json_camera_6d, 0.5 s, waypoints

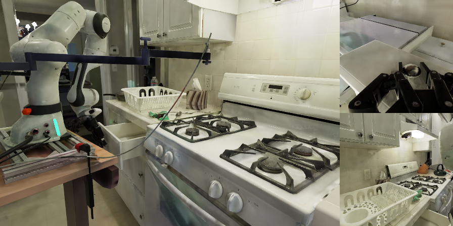R -374 178 1143, 56 82 -15, -44 44 78, 32. Camera 323, 1 -97 -25
{"arm": {"position": [-0.374, 0.178, 1.143], "rotation": [-0.703, 0.370, -0.608, -0.442, 0.442, 0.780], "gripper": 0.032}}

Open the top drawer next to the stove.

{"arm": {"position": [-0.384, 0.178, 1.137], "rotation": [-0.719, 0.339, -0.606, -0.452, 0.434, 0.779], "gripper": 0.000}}
